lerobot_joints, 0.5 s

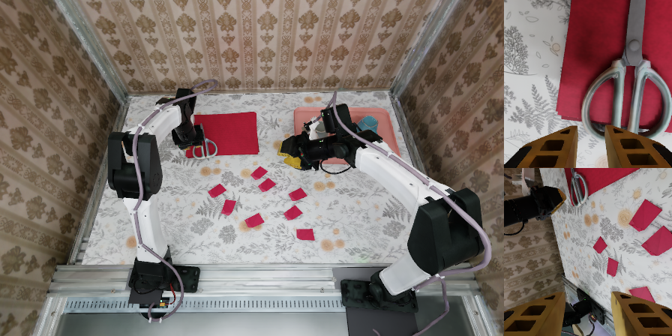R joints 23 96 74 -29 -43 51, 329 -22 188, 11 81 -58, -11 -57 -81, 34. L joints -5 120 94 -54 -3 -20, 438 298 53, 17 5 -99, 31 -95 1, 18. Camera -93 20 851, 49 6 -87, 8 -100 -2
{"right_j1.pos": 23.3, "right_j2.pos": 96.2, "right_j3.pos": 73.7, "right_j4.pos": -29.3, "right_j5.pos": -43.4, "right_j6.pos": 50.5, "right_grip.pos": 37, "left_j1.pos": -5.0, "left_j2.pos": 119.7, "left_j3.pos": 93.6, "left_j4.pos": -53.7, "left_j5.pos": -3.2, "left_j6.pos": -19.8, "left_grip.pos": 20}

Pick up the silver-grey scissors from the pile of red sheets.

{"right_j1.pos": 23.2, "right_j2.pos": 96.3, "right_j3.pos": 74.1, "right_j4.pos": -28.9, "right_j5.pos": -42.2, "right_j6.pos": 51.0, "right_grip.pos": 38, "left_j1.pos": -4.6, "left_j2.pos": 120.2, "left_j3.pos": 93.9, "left_j4.pos": -54.6, "left_j5.pos": -4.0, "left_j6.pos": -19.7, "left_grip.pos": 21}
